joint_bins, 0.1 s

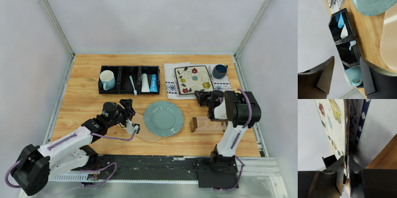R joints -3 109 29 53 -9 86, 414 -264 26, 87 11 -48, -48 -6 -88, 8. L joints -37 54 21 4 8 92, 262 122 136, 60 -63 -49, -38 32 -87, 55. Camera -172 10 947, 51 2 -86, 2 -100 -1

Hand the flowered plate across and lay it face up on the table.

128 125 130 120 128 127 0 133 131 128 124 132 127 166
